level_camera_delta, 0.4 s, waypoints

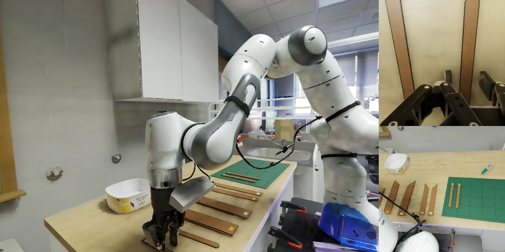R -69 344 455, 0 100 0, -58 0 -81, 39. Camera 362, 0 7 100, 100 4 0

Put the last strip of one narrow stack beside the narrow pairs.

R499503498500501500501
